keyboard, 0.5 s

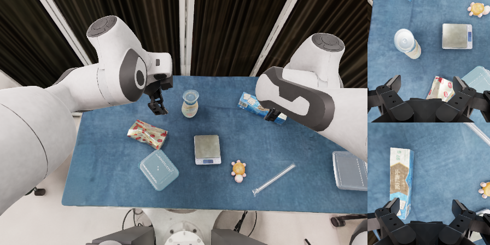R 318 685 343, 0 100 0, -41 0 -91, 85. L -62 624 343, 31 95 1, 3 0 -100, 85. Camera 850, 0 92 39, 100 0 0

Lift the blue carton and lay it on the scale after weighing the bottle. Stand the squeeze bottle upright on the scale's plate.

R> d9 f21 w28 e1 L> d26 f17 w25 l1
